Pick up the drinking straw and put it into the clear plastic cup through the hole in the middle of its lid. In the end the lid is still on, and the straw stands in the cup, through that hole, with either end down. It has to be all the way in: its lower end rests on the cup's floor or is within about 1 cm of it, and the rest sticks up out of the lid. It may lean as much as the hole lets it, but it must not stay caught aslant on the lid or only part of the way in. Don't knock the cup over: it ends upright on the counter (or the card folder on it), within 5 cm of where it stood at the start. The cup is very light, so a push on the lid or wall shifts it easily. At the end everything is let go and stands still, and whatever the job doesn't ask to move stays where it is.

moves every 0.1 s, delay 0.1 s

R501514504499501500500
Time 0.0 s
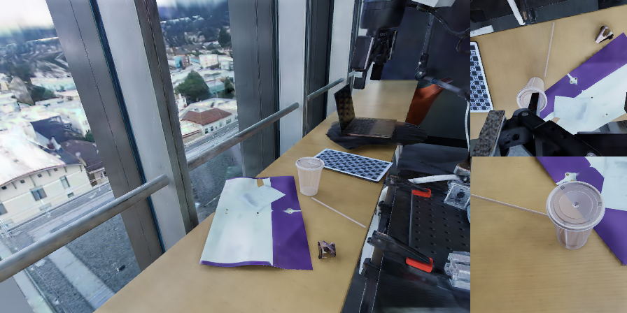C524 R571529392497600509427503432089e660423315

R502529508499502500500
R502542512499503500500
R502537512499503500500
R503539513499504499500
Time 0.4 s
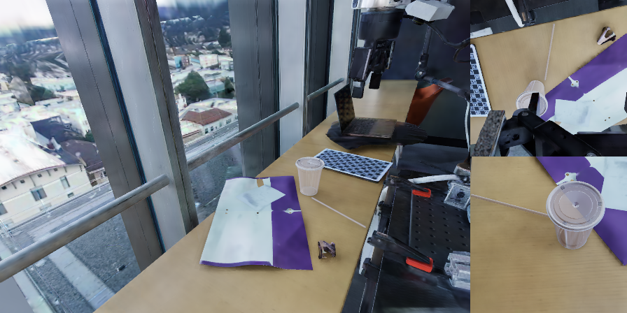C524 R571536393497600507426503432089e657423317

R502540515499504500500
R503544516499504500500
R503535513500504500500
R503537514499504500500
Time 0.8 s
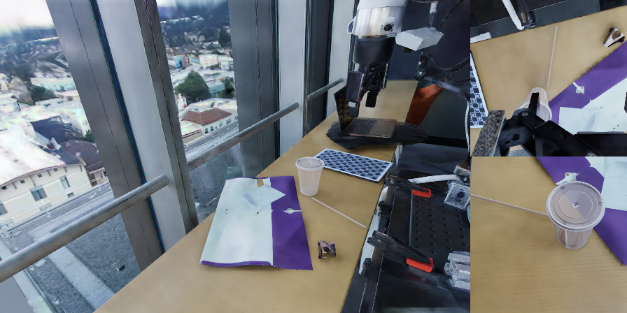C524 R572548396498600506425502434089e650423324

R502539514500504500500
R503544516499505500500
R502535513500504500500
R502537514499504500500
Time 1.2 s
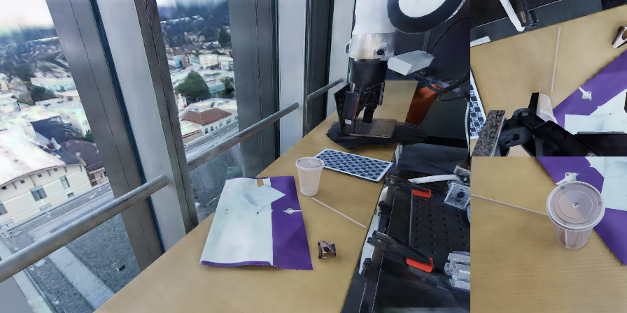C524 R573559399499600504423502436089e643424331

R501538515499504500500
R501543517499505500500
R499534515499505500500
R499537516499505501500
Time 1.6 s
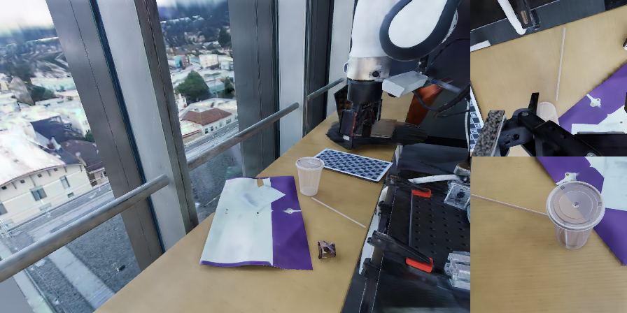C524 R574570401500600503421502438089e636426339

R498539517499505501500
R498542517499505501500
R499536515499504501500
R498533514499504501500
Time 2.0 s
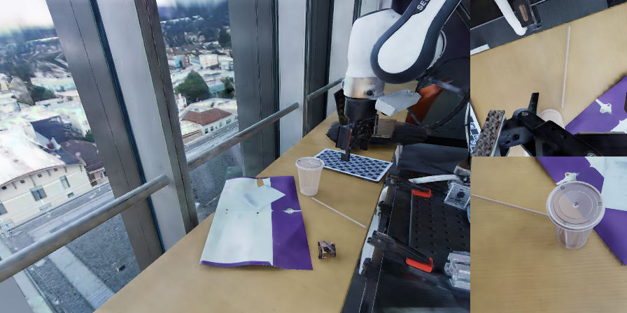C524 R575581404501600502419502441089e628430346

R498528514499503501500
R498524513
R498521512499502501500
R498518510
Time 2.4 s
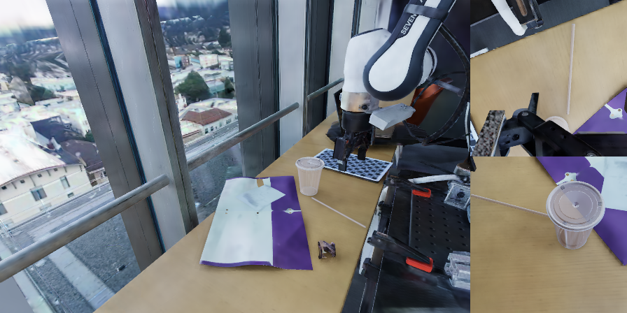C524 R575589407501600501417501444089e623435352

R498515509
R498513508
R498512507500501501500
R498511507
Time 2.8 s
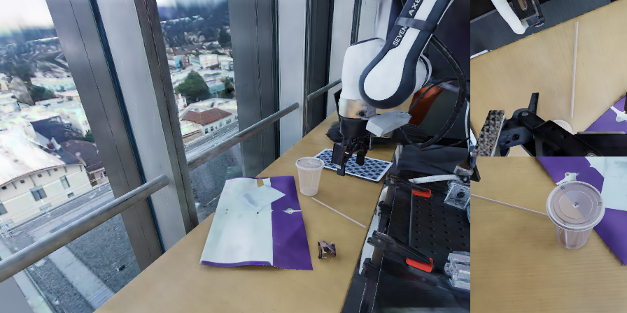C524 R575594409502600500417502445089e620438356

R498511507
R499508506
R499506505
R499503505
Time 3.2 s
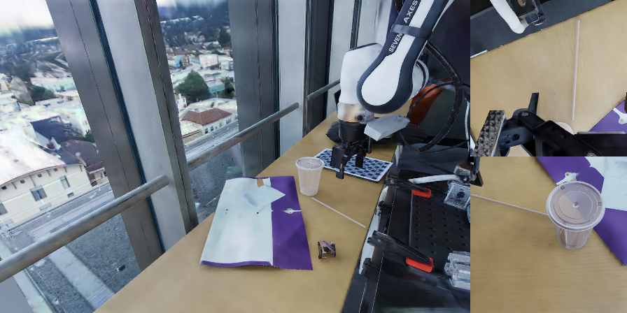C524 R575596409502600500417502445089e619439357

R499502505
R499501505
R499501504
R500501503
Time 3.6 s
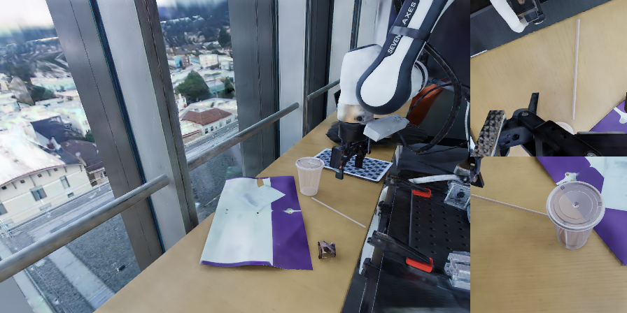C524 R575596410501600500416501446089e619440358

R500501502
hold
hold
hold
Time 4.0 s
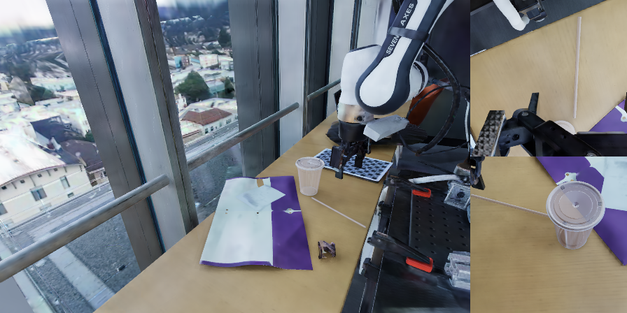C524 R575597410501600501416501446089e619440358

hold
hold
R500513493499500500468
R500527487499500500468
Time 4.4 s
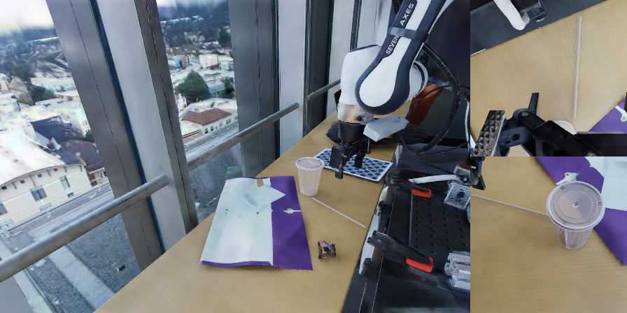C524 R575597410501600500416501445086e618441359

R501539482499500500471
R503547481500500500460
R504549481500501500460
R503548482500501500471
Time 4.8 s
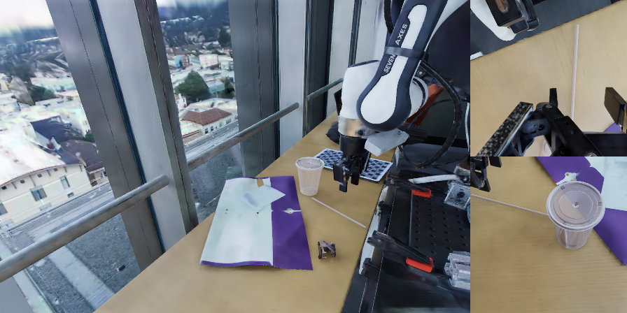C524 R575607406500600500417500445049e614446362

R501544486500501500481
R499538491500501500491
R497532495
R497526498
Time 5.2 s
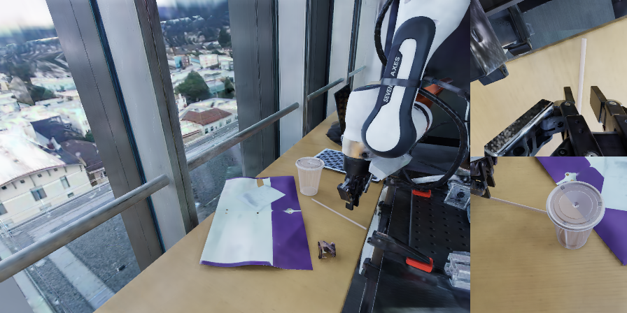C524 R577621402500600500417500444025e608455368

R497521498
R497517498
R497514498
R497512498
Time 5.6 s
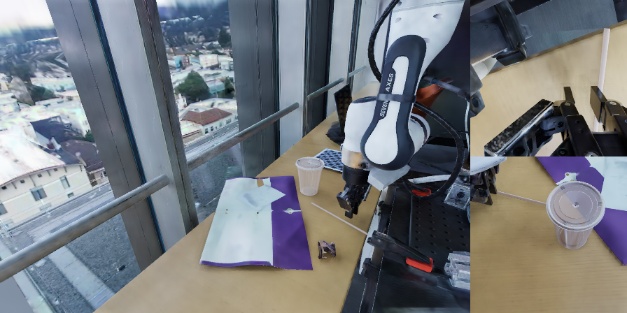C524 R577626401500600500417500444025e605460371

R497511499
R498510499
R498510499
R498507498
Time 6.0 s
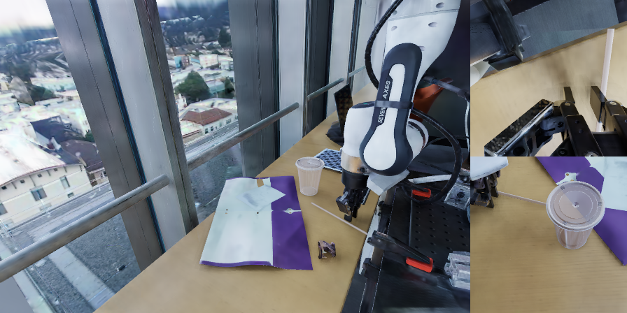C524 R576629401500600500417500444025e604463372

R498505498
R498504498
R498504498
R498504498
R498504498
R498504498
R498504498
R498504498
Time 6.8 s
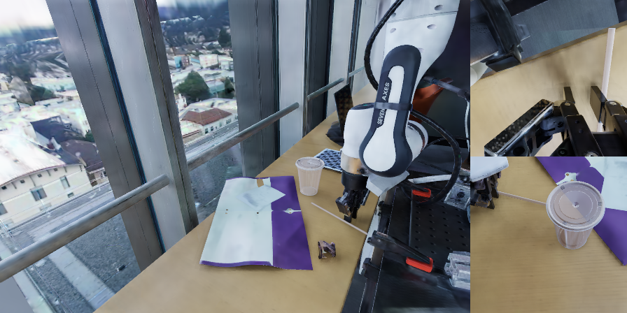C524 R576630402500600500417500445025e604463372

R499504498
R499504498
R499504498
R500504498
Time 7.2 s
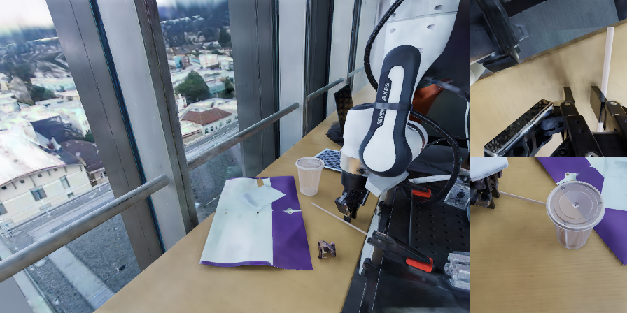C524 R576630402500600500416500445025e604463372

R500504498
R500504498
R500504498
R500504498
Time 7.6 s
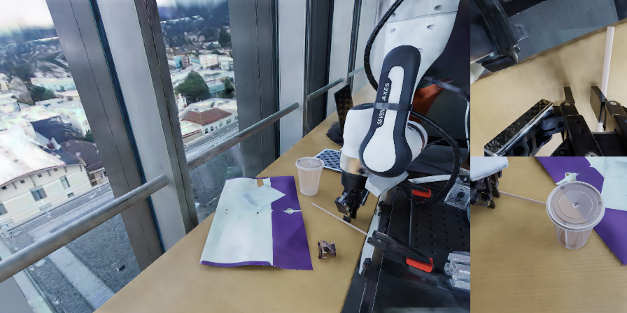C524 R576630401500600500416500446025e604463372

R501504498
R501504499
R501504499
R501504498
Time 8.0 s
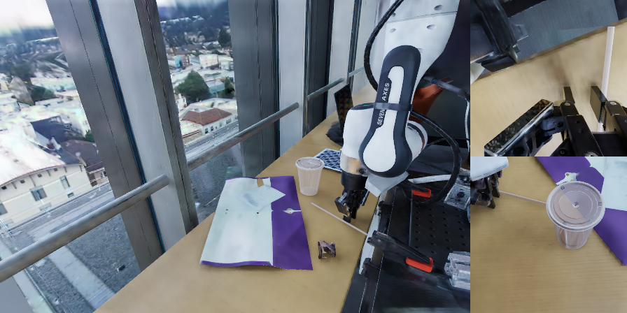C524 R576630401500600500416500446025e604464372

R500494496
R499484494
R496480486
R496477480
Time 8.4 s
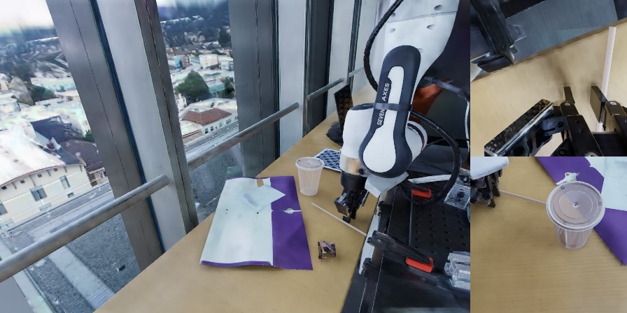C524 R574630400500600500416500445025e603463371

R499476482500499499500
R502482485
R505487489
R507491493
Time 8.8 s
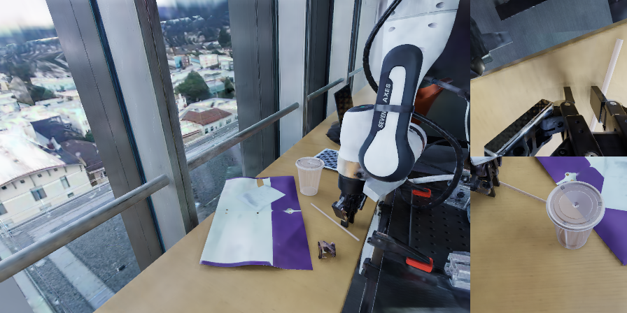C524 R571629395500600500417500444025e600463368

R508493495
R508494497
R507496498
R507499499
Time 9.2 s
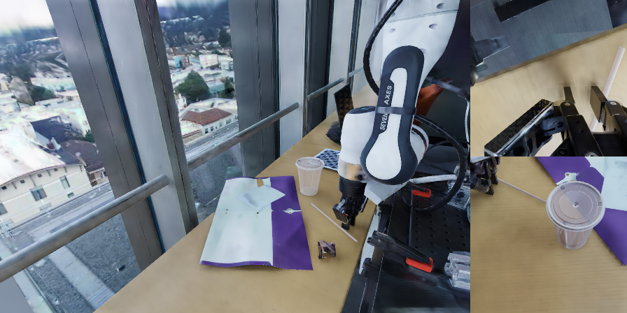C524 R571630394500600500417500444025e600463368

R507502499
R507504499
R507504499
R507504499
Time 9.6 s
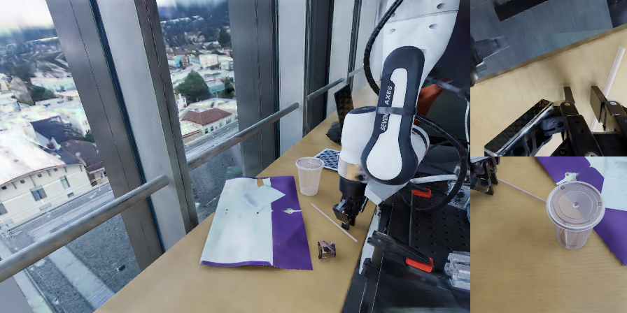C524 R571630394500600500417500444025e600463367

R507504499
R507504499
R507504499
R507504499
R507504499
R507504499
R507504499
R507504499
R507504499
R507504499
R507504499
R508490499
R509476500
R507466499
R505456498500501499500
R499455493499507499500
R495459488499513498500
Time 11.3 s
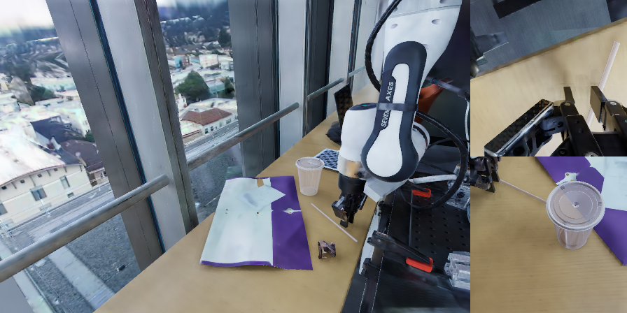C524 R570627394498600501416499445025e600461366

R493471484498516498500
R493482483498516497500
R499496487498512497500
R504504493498507497500
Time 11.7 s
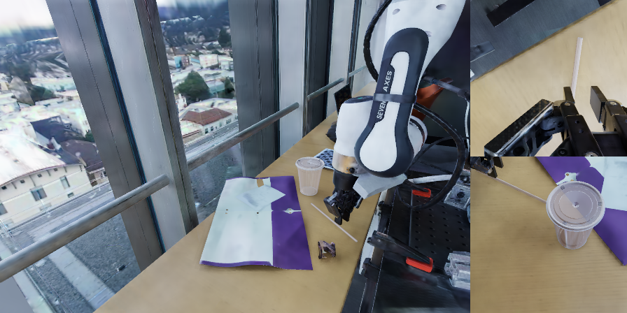C524 R564622390498600501409499460025e599458361

R507505499499504498500
R508508504499502498500
R507508505
R505507506
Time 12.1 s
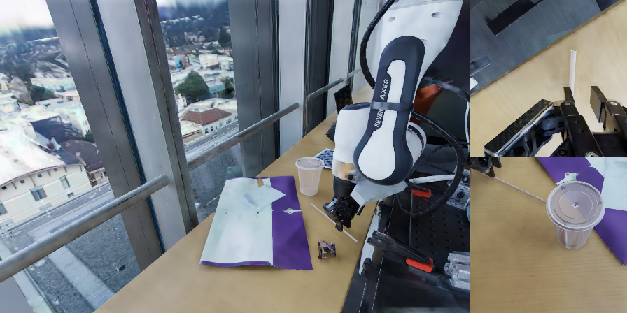C524 R565626388500600500408500462025e597460361

R504505507
R503503507
R503502507
R500500500
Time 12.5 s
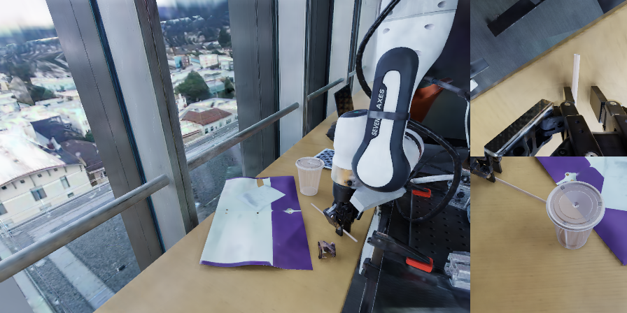C524 R565630388501600500407500462025e595463362

R500500500
hold
hold
hold
R501500500500500500475
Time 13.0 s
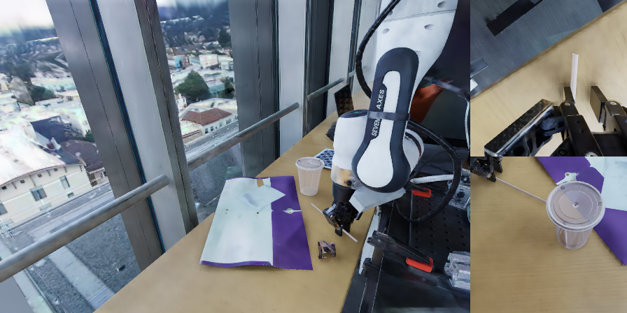C524 R565630388500600500407500462025e595463362

R501500500500500500475
R502500500500500500478
R505497501500500499489
R506494501
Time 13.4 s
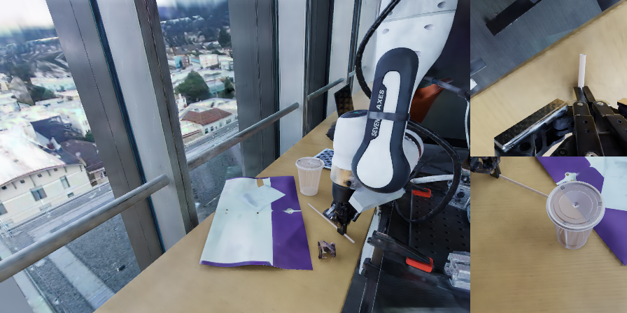C524 R564630388500600500407500462004e595463361

R506494501
R506494501
R506494501
R506494501
R506494501
R506494501
R505471499499499499496
R503448496499498498496
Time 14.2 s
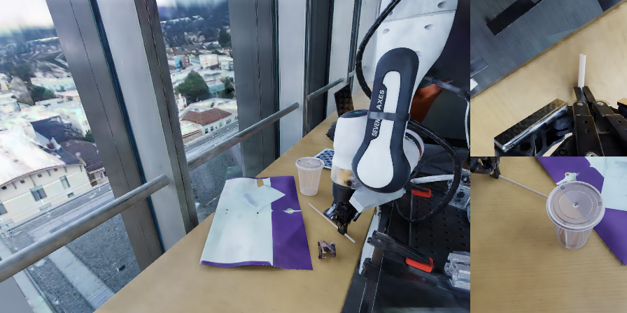C524 R565630388500600500407500462004e595462361

R500428497497493493496
R498416497496488488496
R497414500495483484496
R499418503494481482496
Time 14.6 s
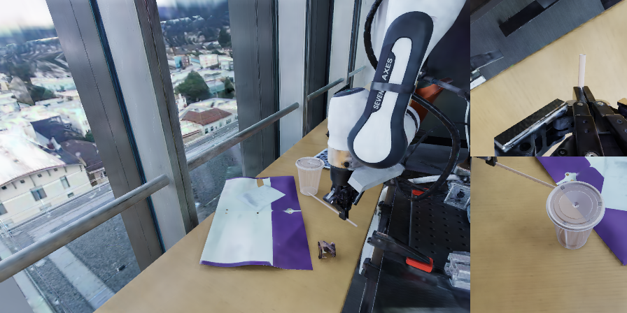C524 R565611389510599498411508455004e601450352

R500422512494481481496
R501426521495481481496
R500429531495480480496
R500432536495479480496
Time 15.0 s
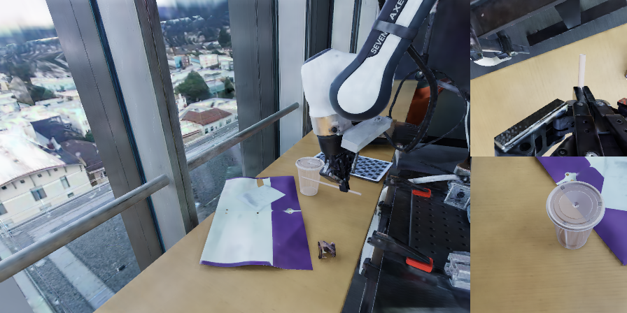C524 R564589391529595495423520440004e607440344

R498436540496478480496
R497439543496478480496
R497444545496478479496
R496448547496478479496
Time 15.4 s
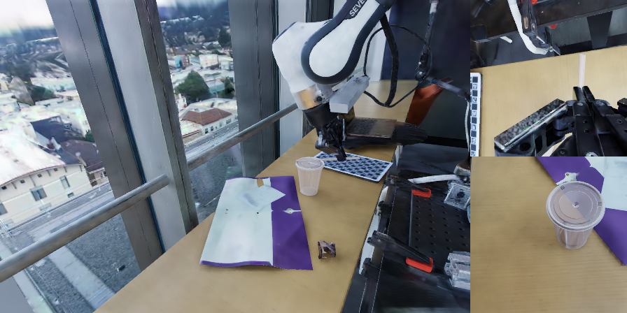C524 R564573399545589497438529427004e609439344

R495455550496478478496
R494460551495479478496
R494464552495479477496
R493467553495479477496
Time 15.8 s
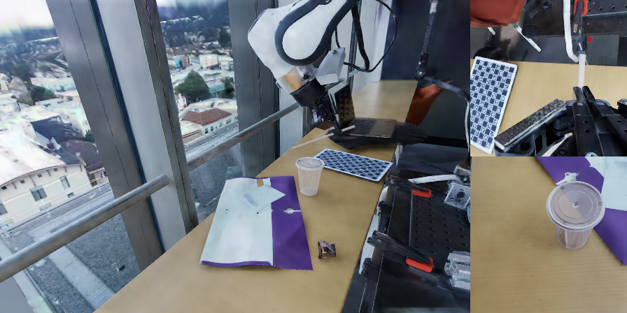C524 R564558410562579503460534415004e604443345

R493470552496479477496
R492472551496479478496
R493475549496480478496
R493477547496480477496
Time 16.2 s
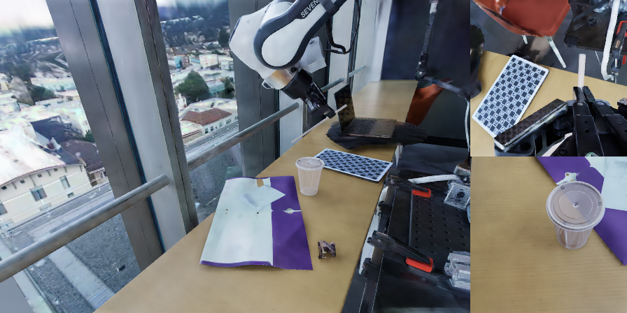C524 R564549423576563514488535407004e596452348

R493480544495480477496
R493483542495480477496
R493487539495480478496
R494489537496480478496
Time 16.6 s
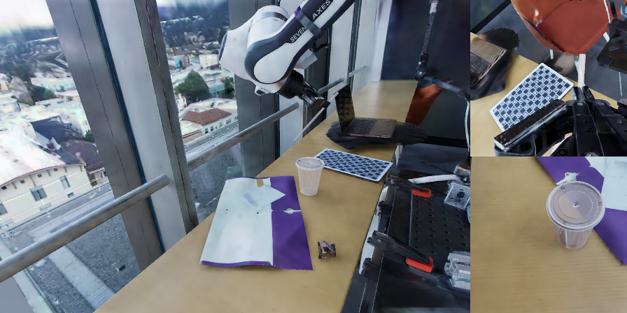C524 R563545434583548527514530406004e591459349

R495491534496481478496
R495493532496481477496
R495496529495481477496
R495499526495480477496
